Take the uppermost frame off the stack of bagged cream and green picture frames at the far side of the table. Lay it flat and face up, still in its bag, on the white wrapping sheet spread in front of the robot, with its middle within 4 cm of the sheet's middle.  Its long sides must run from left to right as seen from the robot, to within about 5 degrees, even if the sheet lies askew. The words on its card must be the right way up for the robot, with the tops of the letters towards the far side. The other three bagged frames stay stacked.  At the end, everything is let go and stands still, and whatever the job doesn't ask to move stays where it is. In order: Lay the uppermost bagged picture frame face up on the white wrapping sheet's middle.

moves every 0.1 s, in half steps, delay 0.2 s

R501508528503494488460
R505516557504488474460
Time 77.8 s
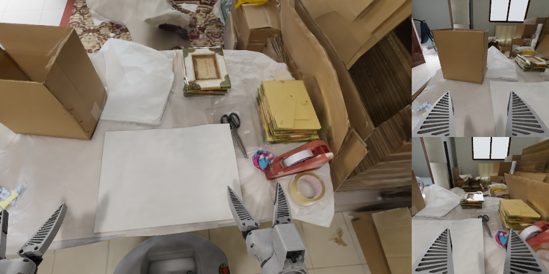C560 R543636293493537593600501508119e539587133 L412639280490539591599498512118e429581119

R503512555504488478460
R502510558506488478461
R504516567507486473470
R503512555506488478494
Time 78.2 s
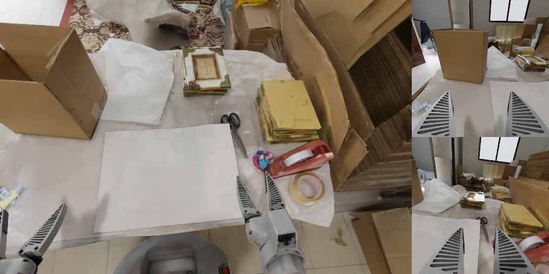C560 R544640303491536593598486515042e545598139 L412639280490539591599498512118e429581119

R503510557506488478500
R504516565507486473500
R503510555504488476500
R503510557504488476500
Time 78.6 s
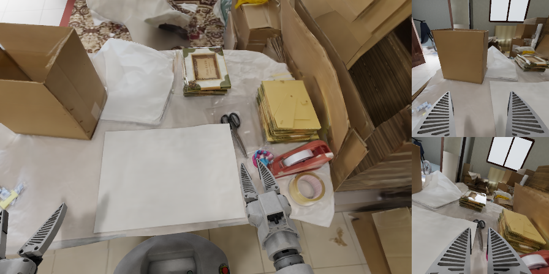C560 R545643314489534593592469522035e553609149 L412639280490539591599498512118e429581119

R506516567507486473500
R503512555506488478500
R499508556506488476500
R500514566509486473500
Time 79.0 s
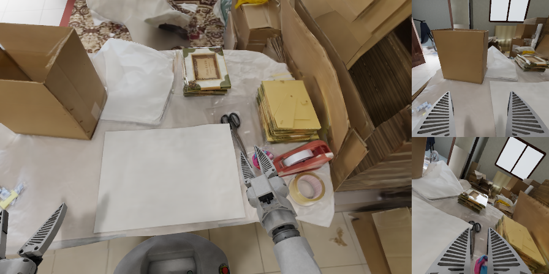C560 R546647325487533593584454528035e561616160 L412639280490539591599498512118e429581119

R501510554506488478500
R501510554506488478500
R502516564509486473500
R503510555506490476500
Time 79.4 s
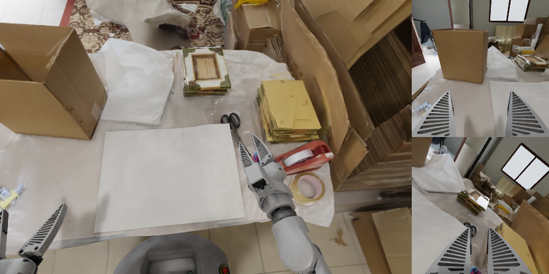C560 R547650335485532594573440532035e568620170 L412639280490539591599498512118e429581119

R503508557506490476500
R504514567509488473500
R505510555508490477500
R506506559508490477500
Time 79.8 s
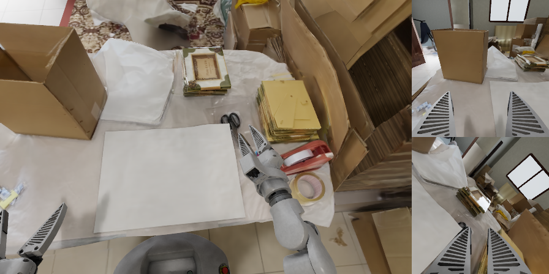C560 R547654347483531594558427535035e574622181 L412639280490539591599498512118e429581119

R504512567509486473500
R507504557508490477500
R506504559510492477500
R502512566510490475500
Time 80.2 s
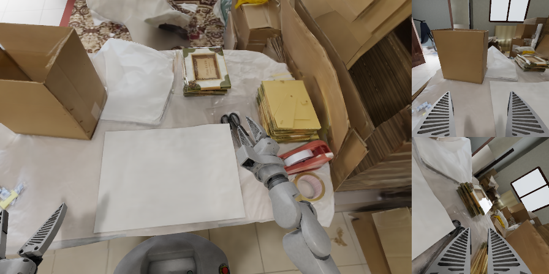C560 R548657357481529594543417535035e578623193 L412639280490539591599498512118e429581119

R504506559510490479500
R502504560512492479500
R498514568514492477500
R498510564514494481500
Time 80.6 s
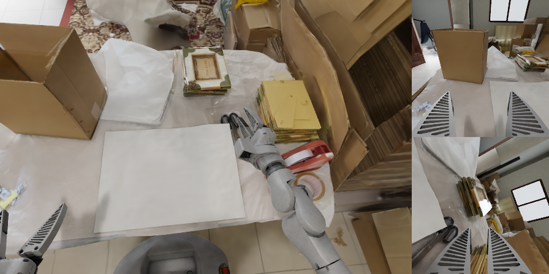C560 R547661368479526594527409532035e578624204 L412639280490539591599498512118e429581119

R496508566516496481500
R490514567516496481500
R490512565516496483500
R494502546511496491500
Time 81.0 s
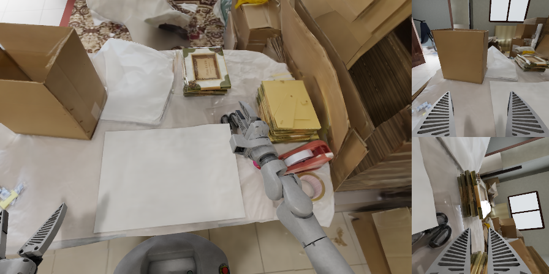C560 R546666380479520596513404523035e575625215 L412639280490539591599498512118e429581119

R492502537509498493500
R493506533509498491500
R491506533509498491500
R493502529509498493500
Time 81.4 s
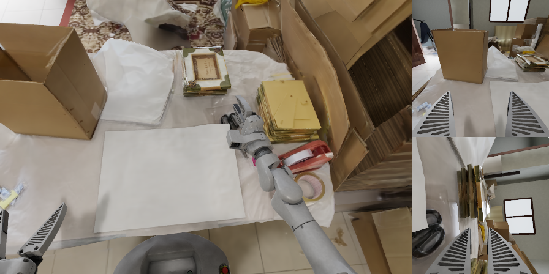C560 R545668388478515596505402517035e570626225 L412639280490539591599498512118e429581119

R492502523507500495500
R494502520
R495500516504500496500
R497500514
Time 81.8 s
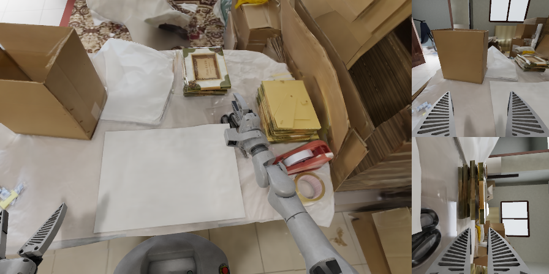C560 R544670392478512597502401513035e566625230 L412639280490539591599498512118e429581119

R495502512502498496500
R493500511
R493500511504498496500
R493498507
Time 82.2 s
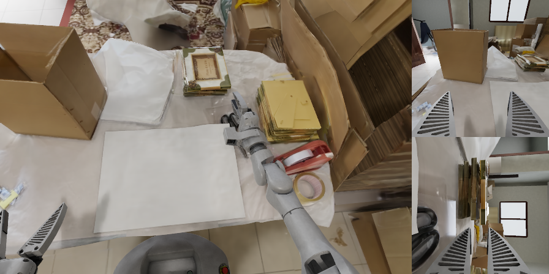C560 R544671394478511597499401511035e564625233 L412639280490539591599498512118e429581119

R496498504
R496498502
R496498502
R496498502
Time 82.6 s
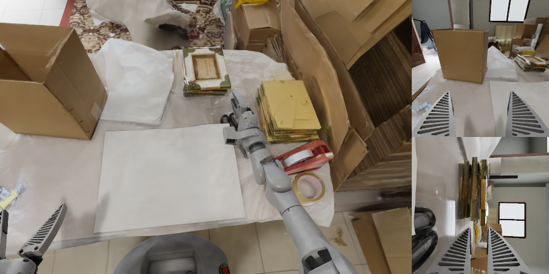C560 R543671395478510597498401510035e563625235 L412639280490539591599498512118e429581119

hold
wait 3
R500500520500496500500
R500500540500492500500
R501492552500492500500
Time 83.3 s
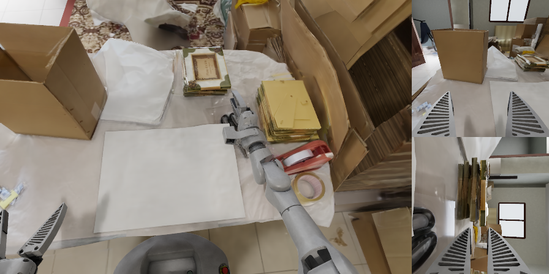C560 R542671396477510597498401510035e562623238 L412639280490539591599498512118e429581119

R499486552
R494486546
R490490541
R487492527
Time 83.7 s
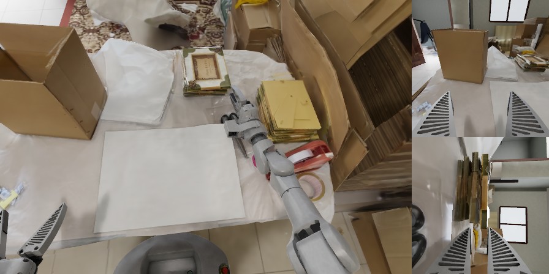C560 R542671404473511596497401510035e556618251 L412639280490539591599498512118e429581119

R486486519
R491494507502500502465e484488517
R500498502500500500465e489490513
R500500502500500502482
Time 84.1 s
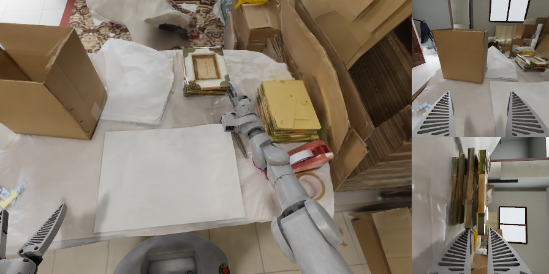C560 R540670408473510596497400510018e549613259 L412639280490539591599498512118e429581119

R502500500500500500483
R502500500500500500483
R505502490500504502490
R508498483500506502490
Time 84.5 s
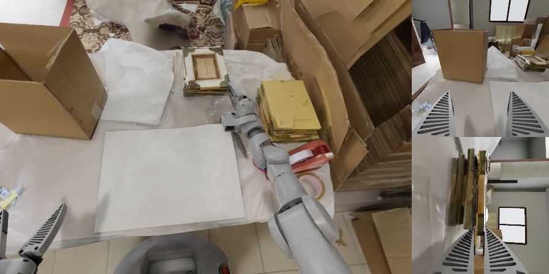C560 R540670408473510596497400509018e549614257 L412639280490539591599498512118e429581119

R518502462498510500490e564560398
R513504451498516498490
R503506448500520498490
R479508450500528500490
